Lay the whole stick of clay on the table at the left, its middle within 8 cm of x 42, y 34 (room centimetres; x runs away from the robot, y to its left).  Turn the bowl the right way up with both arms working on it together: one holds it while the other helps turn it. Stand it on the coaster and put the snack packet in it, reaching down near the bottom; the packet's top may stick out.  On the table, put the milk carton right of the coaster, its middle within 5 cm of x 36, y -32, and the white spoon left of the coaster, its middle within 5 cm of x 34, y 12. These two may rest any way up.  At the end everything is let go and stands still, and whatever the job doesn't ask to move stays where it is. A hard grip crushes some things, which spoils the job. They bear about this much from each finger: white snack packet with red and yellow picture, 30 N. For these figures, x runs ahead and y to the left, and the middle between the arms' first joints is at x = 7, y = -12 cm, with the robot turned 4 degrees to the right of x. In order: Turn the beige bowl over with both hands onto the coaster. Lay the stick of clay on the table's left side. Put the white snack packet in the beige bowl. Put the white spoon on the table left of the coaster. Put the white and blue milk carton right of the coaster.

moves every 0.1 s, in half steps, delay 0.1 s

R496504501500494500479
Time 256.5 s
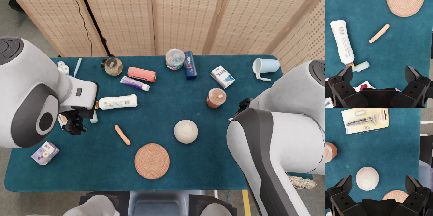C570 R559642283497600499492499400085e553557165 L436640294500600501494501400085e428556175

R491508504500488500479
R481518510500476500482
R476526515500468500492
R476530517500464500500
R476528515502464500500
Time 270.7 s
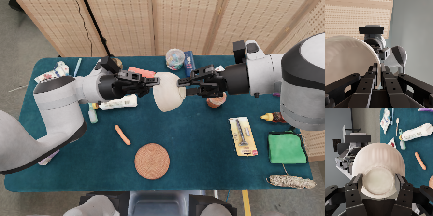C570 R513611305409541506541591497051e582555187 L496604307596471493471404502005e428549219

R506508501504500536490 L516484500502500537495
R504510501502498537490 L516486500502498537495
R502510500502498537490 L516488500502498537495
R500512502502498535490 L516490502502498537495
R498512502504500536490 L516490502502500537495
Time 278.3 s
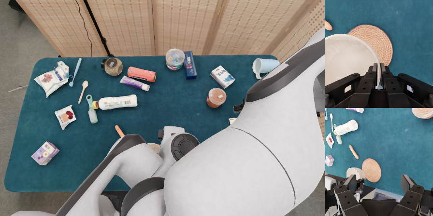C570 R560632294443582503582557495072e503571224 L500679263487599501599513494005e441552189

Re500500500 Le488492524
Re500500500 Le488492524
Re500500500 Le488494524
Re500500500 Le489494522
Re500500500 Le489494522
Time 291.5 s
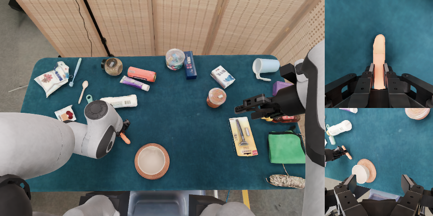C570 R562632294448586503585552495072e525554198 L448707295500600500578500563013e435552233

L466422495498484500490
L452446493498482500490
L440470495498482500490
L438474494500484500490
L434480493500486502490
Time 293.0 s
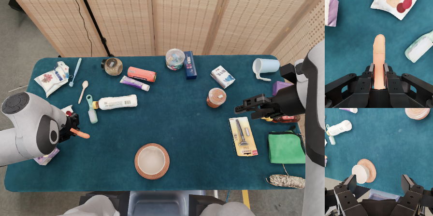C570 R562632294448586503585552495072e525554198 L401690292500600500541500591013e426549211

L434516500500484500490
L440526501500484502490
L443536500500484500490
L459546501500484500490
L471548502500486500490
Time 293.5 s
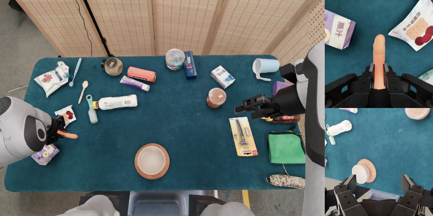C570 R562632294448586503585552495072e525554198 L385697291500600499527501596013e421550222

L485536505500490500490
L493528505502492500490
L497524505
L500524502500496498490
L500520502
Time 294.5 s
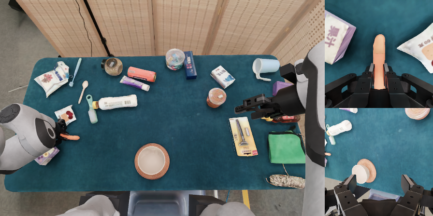C570 R562632294448586503585552495072e525554198 L382710291499600499517501599013e417555239

L501506504
L501500504
L500496502
L502498502
hold
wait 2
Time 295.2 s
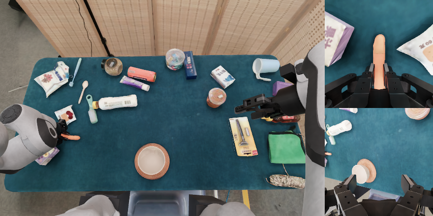C570 R562632294448586503585552495072e525554198 L382712292499600499517501599013e417556241

hold
hold
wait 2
L500498500500500500525
L500498500500500500525
L500500500500500500525
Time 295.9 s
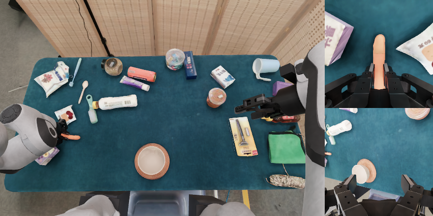C570 R562632294448586503585552495072e525554198 L382711292500600499517501599017e417555240

L498500498500500500518
L498484498500500500509
L500468498
L502442500500508500500
L502432500500518500500
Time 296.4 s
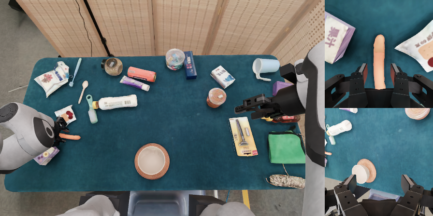C570 R562632294448586503585552495072e525554198 L382707292500600500518500598039e418554236

L499440504500526500540
L498452508500532500540
L495466521498536500540
L493468531498536500536
L495476542500534500527
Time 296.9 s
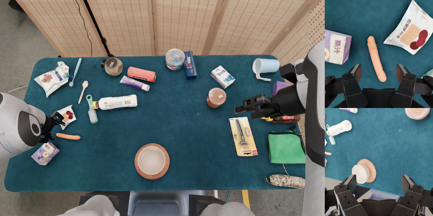C570 R562632294448586503585552495072e525554198 L381694295500600500545500590062e421550223

L494486544500534500519
L494500546500534500511
L491504549498534500500
L494510546500534500500
L495512540500530498500
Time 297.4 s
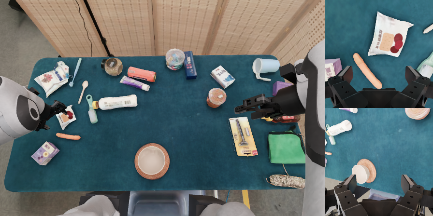C570 R562632294448586503585552495072e525554198 L380691307499600500571501570085e420551229

L496510528500520498500
L498514520500516500500
L499516514500516500500
L499518514500514500500
L497516514500512500500
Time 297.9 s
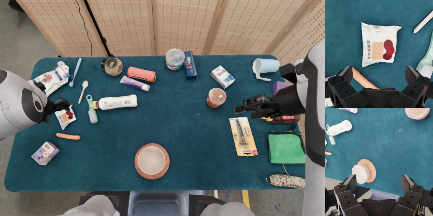C570 R562632294448586503585552495072e525554198 L379694312500600499583500556085e420553236

L497512512500510500500
L498512508502510500500
L497514503502510500500
L500514502500508500500
L500510502
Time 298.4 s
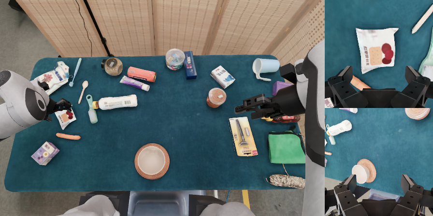C570 R562632294448586503585552495072e525554198 L379697314500600499588500547085e419555240

L499504504
L499500504
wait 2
L497516503
L495530503502498500500
L493550503
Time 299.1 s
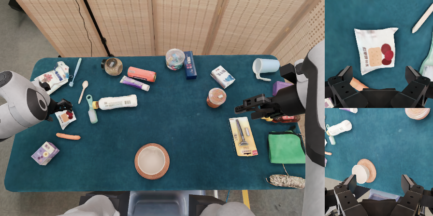C570 R562632294448586503585552495072e525554198 L379700314500600499588500547085e419556242

L495556503
L499546504
L499532506
L499522504
L498522502
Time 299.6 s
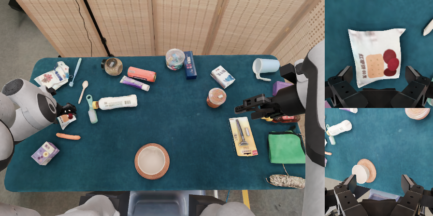C570 R562632294448586503585552495072e525554198 L378711314500600500588500547085e416561251

L500520500
L500514502
L499504504
hold
L500502502500500500481
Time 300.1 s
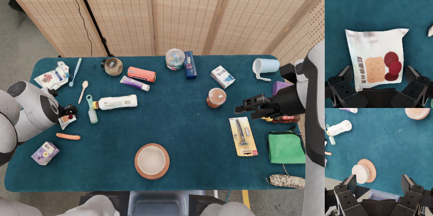C570 R562632294448586503585552495072e525554198 L378714314500600500588500547085e415563254

L502502500500500500481
L500502500500500500484
L500500500500500500493
L498502500
hold
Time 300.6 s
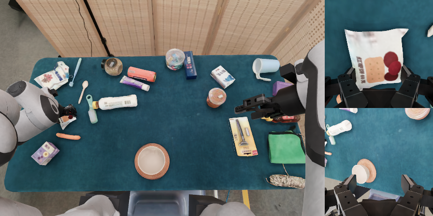C570 R562632294448586503585552495072e525554198 L378714315500600500588500547066e416562253

L500492500
L500480500
L500448500
L502420498
L503426495
L501448494
L501482496
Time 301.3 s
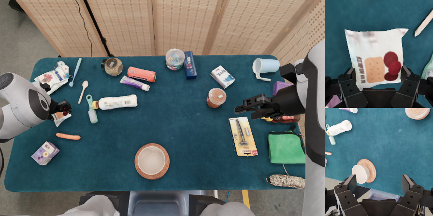C570 R562632294448586503585552495072e525554198 L378701315500600500588499547066e418557244

L504492499
L502496498
L500496498
L500496498
L502496498
L502496498
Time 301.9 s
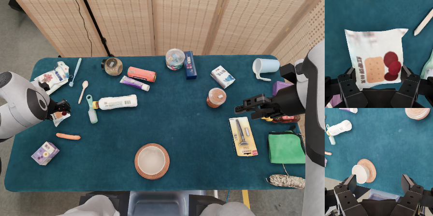C570 R562632294448586503585552495072e525554198 L378700315500600500588500547066e418556243

hold
hold
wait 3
L511488494496502499500
L525476487492504498500
L541460480488506497500
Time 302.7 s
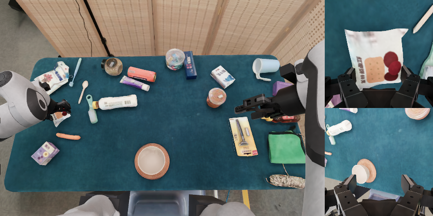C570 R562632294448586503585552495072e525554198 L379698314501600498589500546066e419555241

L547458474486508499500
L552464471484508498500
L556470471484508497500
L560480470484508497500
L560484468484508497500
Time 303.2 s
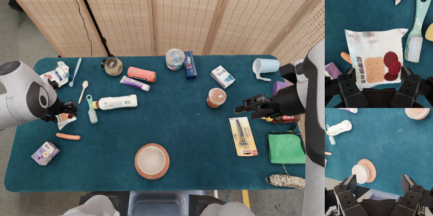C570 R562632294448586503585552495072e525554198 L392689307502599485592504539066e423551231

L562490469484508497500
L562490469484508497500
L562492469484508497500
L562490469484508497500
L562490471484508497500
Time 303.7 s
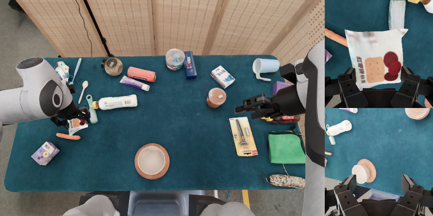C570 R562632294448586503585552495072e525554198 L408686298503595470595507531066e425550227

L564490471484508497500
L566492470485508495500
L564492469485506495500
L564490469485506495500
L564490469484508497500
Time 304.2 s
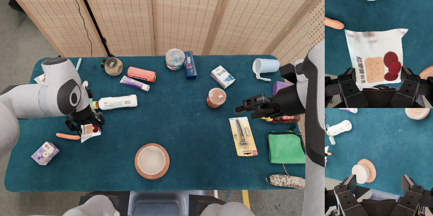C570 R562632294448586503585552495072e525554198 L424684289503590456597507523066e428550225

L566490472484508497500
L564490471484508497500
L563492473483508494500
L566492472483508494500
L565492474485508495500
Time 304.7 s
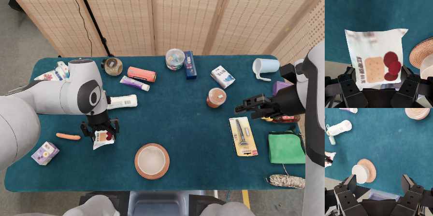C570 R562632294448586503585552495072e525554198 L441681281502582443599507513066e431550226

L566492472484506497500
L564492471484506497500
L566492472482508496500
L566492472483508494500
L568492472483508494500
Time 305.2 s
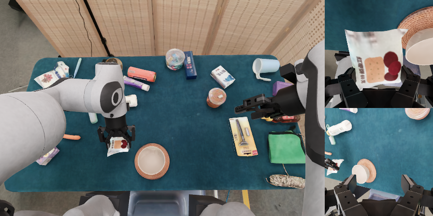C570 R562632294448586503585552495072e525554198 L457679272499573432600506505066e435551230

L565492474484508497500
L566492472484508497500
L566494470485506495500
L566496470483506494500
L562510469484506497500
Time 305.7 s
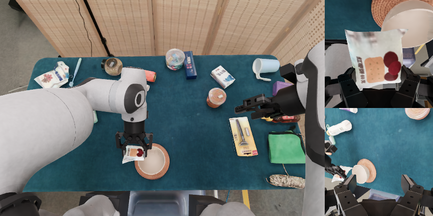C570 R562632294448586503585552495072e525554198 L473677264496563422600502497066e440553236

L562522471488506497500
L547542472495502497500
L531546478
L518538485
L514530491
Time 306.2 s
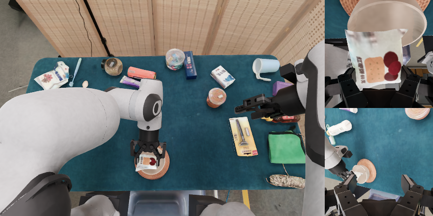C570 R562632294448586503585552495072e525554198 L483685257494558419600501493066e446557243

L514528493
L512528492
L510526494
L509518498
L509510498
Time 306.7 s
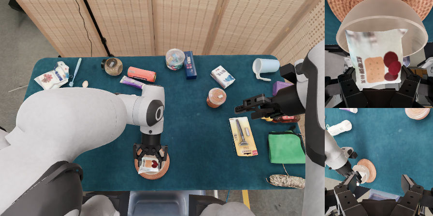C570 R562632294448586503585552495072e525554198 L485691255494558419600501493066e448559246

L506510499
L506514499
L504520499
L504518501
L506510501
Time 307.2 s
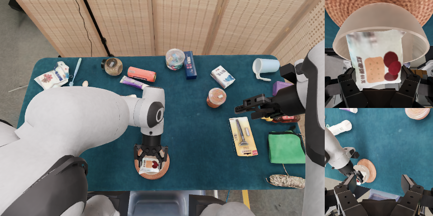C570 R562632294448586503585552495072e525554198 L485694255494558419600501493066e448560248

L506502501
L506500501
L504500501
L504500501
L504502501
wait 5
L500500498498500500510
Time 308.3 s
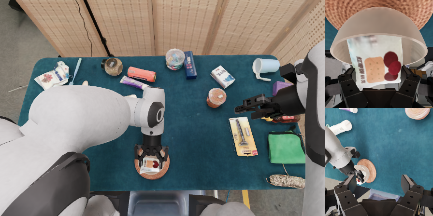C570 R562632294448586503585552495072e525554198 L486695255495558418600500494066e449561249

L500500498498500500510
L500498500500500500508
hold
L500482510
L500466516
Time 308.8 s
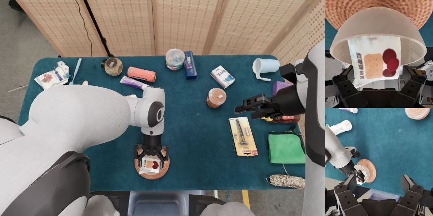C570 R562632294448586503585552495072e525554198 L486694255495557418600500494076e448560249

L488452534502500500500
L474452541506502501500
L457472546510502500500
L451490546513502499500
L447500546513502499500
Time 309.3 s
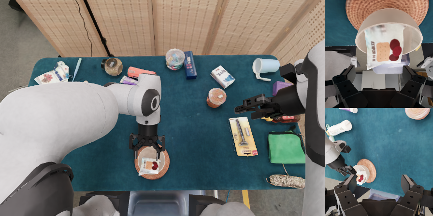C570 R562632294448586503585552495072e525554198 L481685265495562422600500493076e445557244

L445502545513502499500
L447500546515502499500
L448500548515502499500
L447500546515502499460
L447502546515500499460
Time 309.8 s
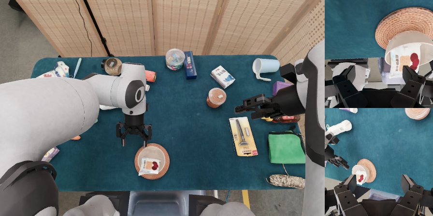C570 R562632294448586503585552495072e525554198 L468685277495571430600500492075e440556242

L448500548515500499460
L449500546513502499467
L448500548513502499476
L448500548515502499484
L446500547515502499493
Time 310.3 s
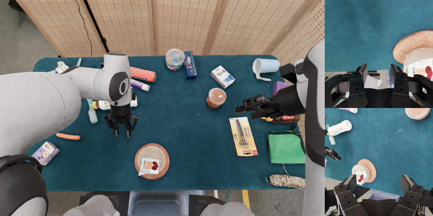C570 R562632294448586503585552495072e525554198 L454686290495579439600500492035e437555241

L449500546513502499500
L449502546513502499500
L448502550515502499500
L448502548515502499500
L448502548513502499500
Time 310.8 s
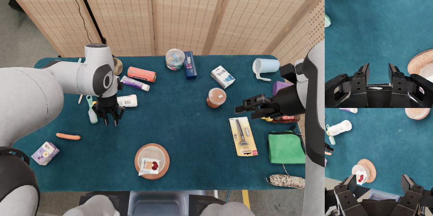C570 R562632294448586503585552495072e525554198 L441686303496587450600499491032e434555242

L448502548513502499500
L448504550513502499500
L450502548513502499500
L448500548513502499500
L448502548515502499500
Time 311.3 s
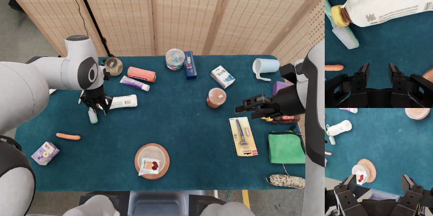C570 R562632294448586503585552495072e525554198 L428686315497592461599499490032e431556244

L448502548515502499500
L450502548512502501500
L448502550512502501500
L448502550513502499500
L448502548515502499500
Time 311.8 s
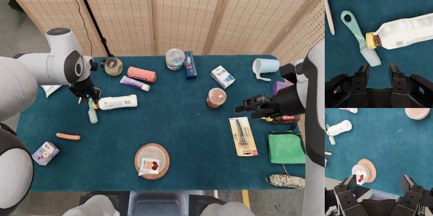C570 R562632294448586503585552495072e525554198 L415686328497596473599500488032e428557247

L450502548513500499500
L452504549513502499500
L452510551513502497500
L450512548515500497500
L453518547513502499500
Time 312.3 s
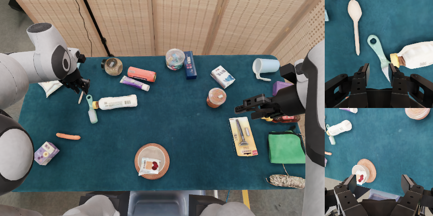C570 R562632294448586503585552495072e525554198 L402687340498599485599500488032e425560252

L456522543513502499500
L475518529508500500500
L482520518506500499500
L486522515506502499500
L484528519509502498500
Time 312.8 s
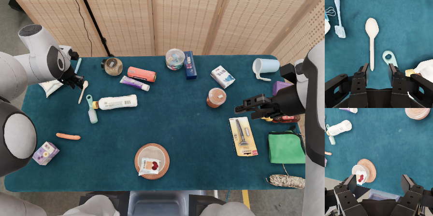C570 R562632294448586503585552495072e525554198 L394691348499600493599500487032e422564257

L485526513506500499500
L494512509
L499508506502502498500
L499512504
L497518503504500499500
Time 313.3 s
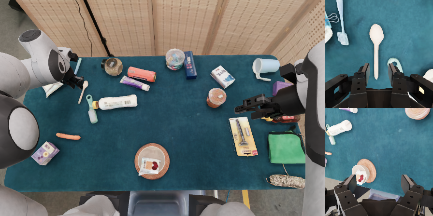C570 R562632294448586503585552495072e525554198 L391696351500600497599500486032e421566260

L497518503
L499514504
L498512502502500500500
L497508503
hold
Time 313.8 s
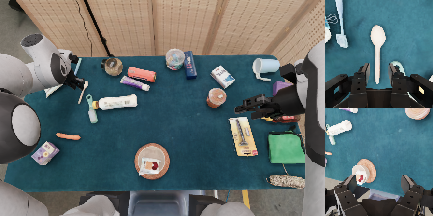C570 R562632294448586503585552495072e525554198 L391699351499600499599500487032e420567261

hold
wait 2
L500506510500502498492
L498512520500504498492
L496530518500502500494
L498538508
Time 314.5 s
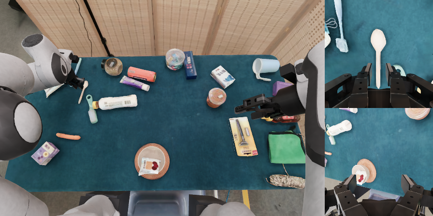C570 R562632294448586503585552495072e525554198 L390702353500600500599500485024e419569263

L502536502
L500518502
L500514502
L498514502
L500520502
